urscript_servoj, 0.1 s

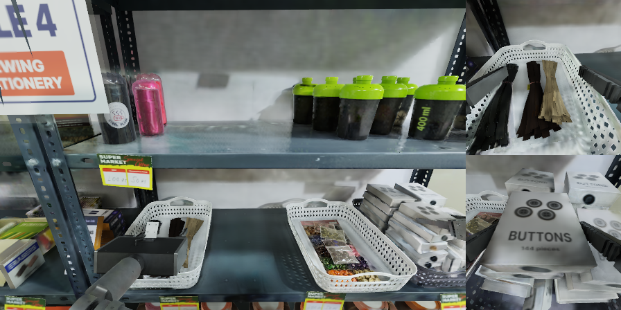R joints 140 -65 -44 -96 34 109 -41, 609 -574 152, 88 15 -46, 17 -99 0, 91. L joints -96 -116 151 -129 59 92 -19, 582 183 133, 93 -3 -36, -3 -100 0, 91. Torso joints 521. Base. Camera 129 0 516, 94 0 -33, 0 -100 -1
servoj([2.4450, -1.1265, -0.7657, -1.6722, 0.5975, 1.9077, -0.7191]) # right
rq_move(1) # right
servoj([-1.6718, -2.0198, 2.6277, -2.2518, 1.0379, 1.6057, -0.3289]) # left
rq_move(2) # left
set_torso([0.521])
set_base([0.000, 0.000, 0.0000])

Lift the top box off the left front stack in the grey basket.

servoj([2.4444, -1.1268, -0.7657, -1.6720, 0.5977, 1.9064, -0.7202]) # right
rq_move(0) # right
rq_move(0) # left
set_base([0.000, 0.000, -0.0003])
